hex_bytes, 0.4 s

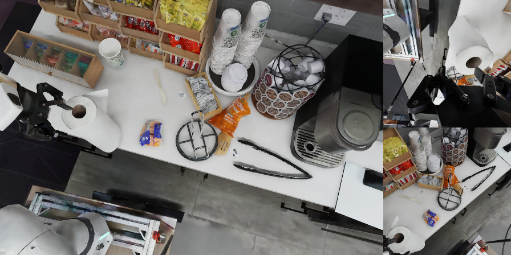R -346 658 203, 34 94 -5, 8 2 100, 71. Camera 1177, 0 96 27, 100 0 0

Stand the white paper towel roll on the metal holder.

82880A91B7FC7FF812339
